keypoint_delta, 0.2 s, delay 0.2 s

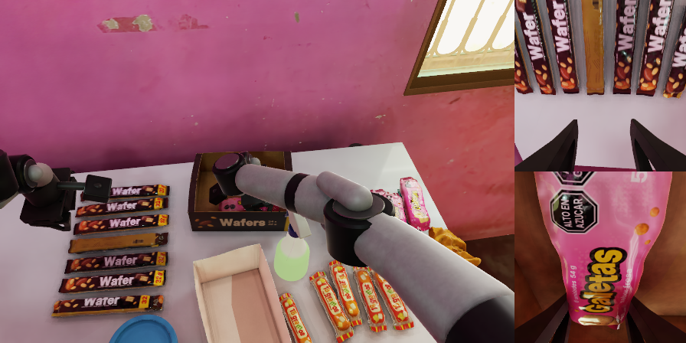R 21 756 527, 31 95 1, -6 0 100, 41. L -365 614 401, -1 100 9, 9 9 -99, 43. Camera 778, 0 77 64, 100 0 0

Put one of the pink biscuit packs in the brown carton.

R500500501501499506501498497 L500500500500500496499499505
